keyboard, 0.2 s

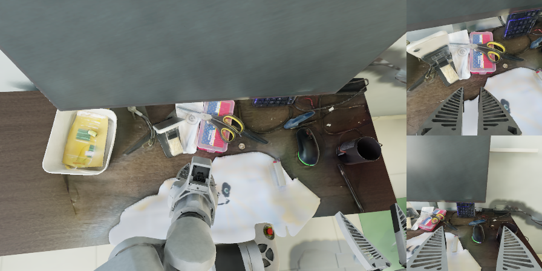R 414 541 6, -12 36 93, 99 -1 13, 119. L 54 670 114, 10 84 54, 98 -1 -17, 33. Camera 772, 10 95 30, 99 -11 0

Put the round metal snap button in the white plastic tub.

R> x1 L> d28 f11 w5 q2
